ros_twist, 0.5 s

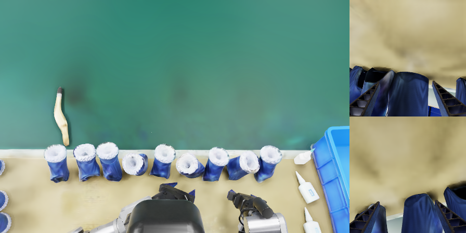R 285 -330 50, 47 3 -88, 21 97 14, 83. L 314 -98 42, 46 -47 -75, 43 86 -28, 82. Camera 17 -31 1277, 45 -2 -89, -1 -100 2

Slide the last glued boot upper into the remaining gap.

right_twist: {linear: {x: 0.000, y: 0.000, z: 0.000}, angular: {x: 0.00, y: 0.00, z: 0.00}}
right_gripper: {position: 0.083}
left_twist: {linear: {x: -0.039, y: 0.002, z: 0.011}, angular: {x: 0.00, y: 0.01, z: -0.02}}
left_gripper: {position: 0.083}
